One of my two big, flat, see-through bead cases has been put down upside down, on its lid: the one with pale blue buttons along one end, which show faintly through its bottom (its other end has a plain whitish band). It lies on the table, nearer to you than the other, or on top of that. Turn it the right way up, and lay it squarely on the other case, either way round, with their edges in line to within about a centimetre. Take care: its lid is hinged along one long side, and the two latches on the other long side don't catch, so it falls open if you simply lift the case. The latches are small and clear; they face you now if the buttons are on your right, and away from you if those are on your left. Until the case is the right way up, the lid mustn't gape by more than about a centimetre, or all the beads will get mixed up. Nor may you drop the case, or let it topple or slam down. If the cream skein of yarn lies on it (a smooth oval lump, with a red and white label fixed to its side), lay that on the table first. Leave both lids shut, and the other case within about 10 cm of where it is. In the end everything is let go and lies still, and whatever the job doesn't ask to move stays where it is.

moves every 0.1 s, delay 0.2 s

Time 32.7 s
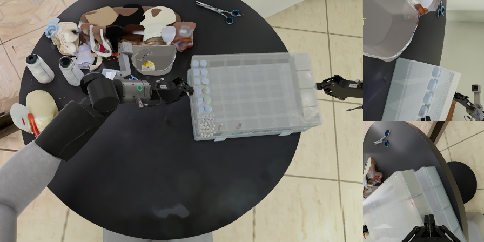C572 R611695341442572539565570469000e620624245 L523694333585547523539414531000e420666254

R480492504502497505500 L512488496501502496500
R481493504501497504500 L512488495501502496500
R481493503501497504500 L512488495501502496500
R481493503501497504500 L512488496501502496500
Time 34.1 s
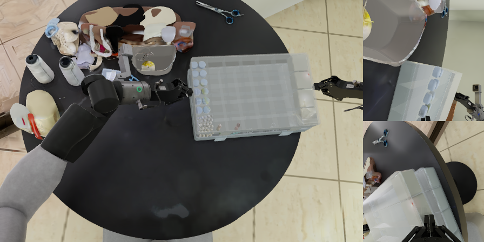C572 R611698342441571539565570470000e619625247 L522698334585547523540414531000e425670251

R485500503500497503500 L510498497501502497500e519512492
R486499504501498503500 L510497497500501496500
R486499504501498503500 L509497498500501497500
R486500503501498503500 L508498498501501497500
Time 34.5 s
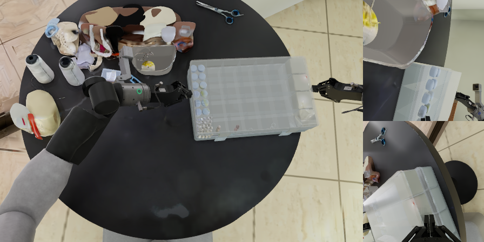C572 R611700341440570539564571470000e618624249 L523701334585547522539413531000e428672249

R486500503501498503500 L508497498501501497500e511506495
R487500503500498503500 L507498497e513507495
R491501501499499501500 L504501498499500499500
R494503499499500500500 L501503498499500501500
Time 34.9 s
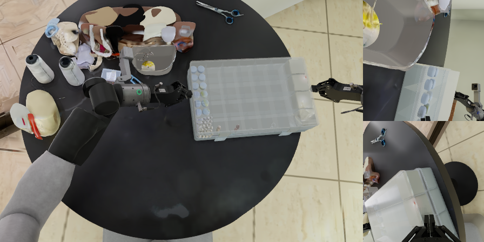C572 R611701342440570539564571471000e618625249 L523702334586546523538413530000e430673248

R496502498499500499500e501493501 L500504499499499502500
R497503498e500492502 L500503499
R502498499 L497498498e506504496
R505493502 L493495498e505504495
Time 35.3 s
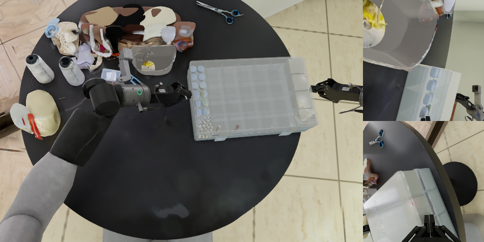C572 R611702341442571539564570469000e618623249 L522703334585547523539414532000e431674247

R505494503 L494494501
R501497502 L498497501
R499499502
R499499501
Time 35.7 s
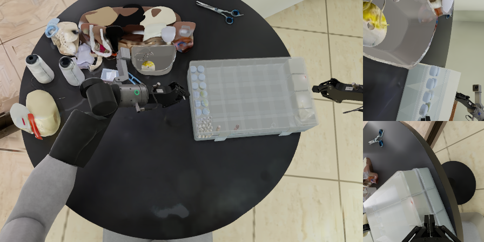C572 R612700341441571538565570469000e618623250 L521702334585547523539414531000e432675246

hold
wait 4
R506494501 L494495499
R512489501 L488489498
R514479503 L485480499
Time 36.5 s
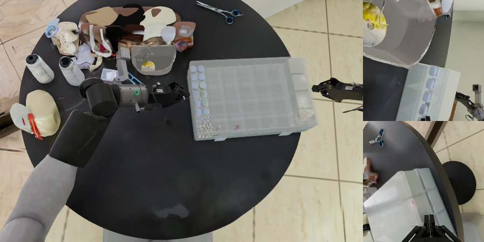C572 R613700341441571538565570469000e617622251 L520701333585547523539414532000e432675246

R512472503 L487473500e501501499
R509472504 L491473501e507502500
R507476503 L496474501
R505487501 L498486500
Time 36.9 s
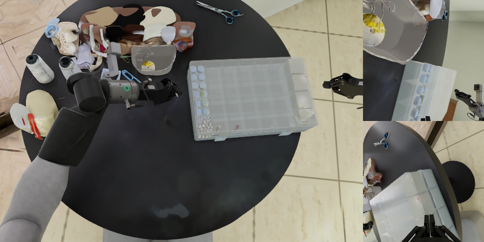C572 R617692342441571538564570469000e617620252 L515693333585548523540414532000e430675245

R501495501 L499495501
hold
hold
hold
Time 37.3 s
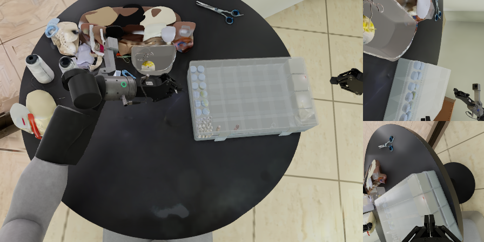C572 R618687342441571539565570469000e617616253 L515688333585547523539414532000e431675245

hold
R500500500499500500540 L500499501499500500540
R500500500499500500540 L500499500499500500540
R501500500500500500540 L500500500500500500540
R500499500500500500540 L500501500500500500540
R501500499500500500528 L500501500500500500529
